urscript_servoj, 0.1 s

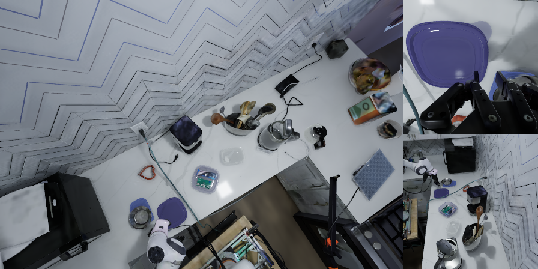R joints 3 -20 20 -149 -3 146 29, 452 167 76, 27 -3 -96, 9 100 -1, 34. Camera 426 -112 1348, 24 -18 -95, -60 -80 0
servoj([0.0492, -0.3404, 0.3492, -2.5939, -0.0488, 2.5555, 0.5131])
rq_move(158)

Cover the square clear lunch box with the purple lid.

servoj([0.0301, -0.2711, 0.3660, -2.6027, -0.0929, 2.6299, 0.5519])
rq_move(157)
